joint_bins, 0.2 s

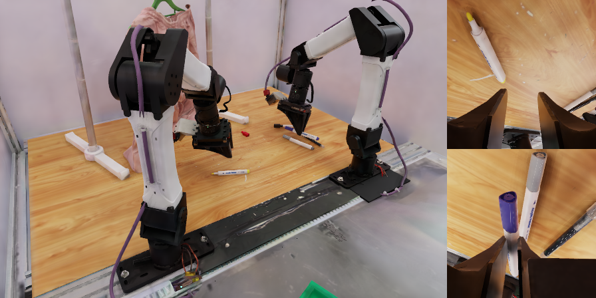R joints 3 94 61 -59 -14 -20, 231 -265 54, -6 25 -97, 37 -89 -25, 12. L joints -46 91 59 -39 1 -101, 215 29 75, 20 -25 -95, 79 -53 31, 31. Camera -422 409 532, 74 -43 -52, -50 -86 0

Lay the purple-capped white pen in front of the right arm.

117 125 124 130 138 123 0 128 134 136 116 128 123 93
